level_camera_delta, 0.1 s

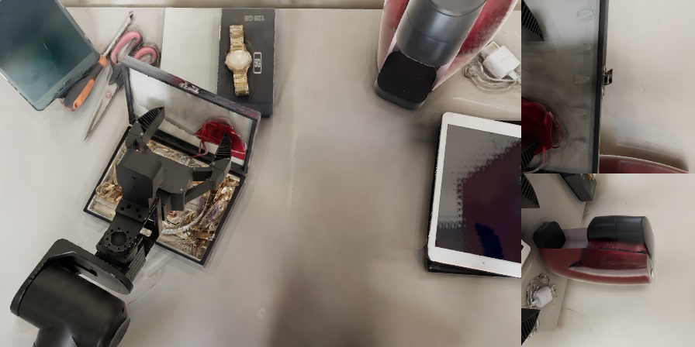R 372 736 218, -32 27 91, 94 -1 34, 94. L -90 849 324, 37 26 89, 92 0 -39, 94. Camera 954, 0 96 27, 100 0 0

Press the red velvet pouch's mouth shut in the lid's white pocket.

L499501505500500500500
